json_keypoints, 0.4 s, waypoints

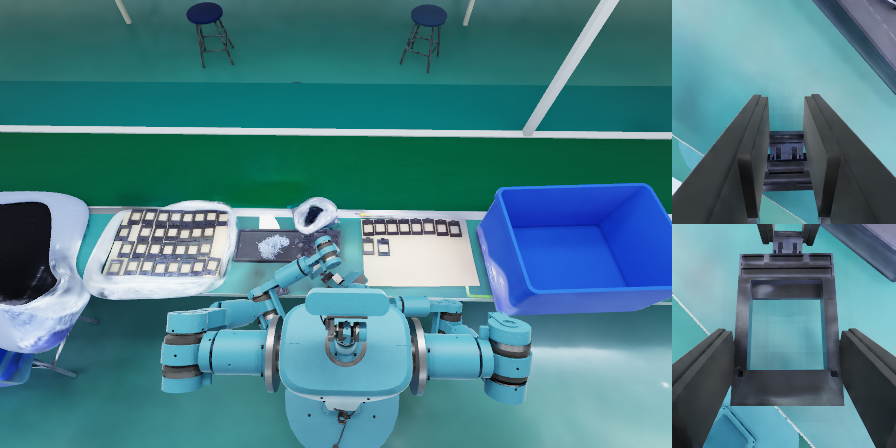R 351 33 43, 41 40 -82, 71 -71 0, 51. L 411 91 42, 7 6 -100, 68 -74 0, 17. Camera -166 12 1403, 51 2 -86, 2 -100 -1
{"right": {"points": [302.6, -15.3, 141.6, 326.3, 58.4, 43.2, 376.6, 8.0, 43.3]}, "left": {"points": [403.2, 83.8, 161.1, 423.6, 77.3, 41.6, 398.8, 104.3, 41.5]}}

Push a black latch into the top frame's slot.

{"right": {"points": [301.2, -13.7, 142.0, 328.3, 56.8, 43.9, 371.0, 14.1, 43.7]}, "left": {"points": [402.5, 85.9, 159.7, 414.0, 81.0, 39.9, 398.2, 97.0, 39.8]}}
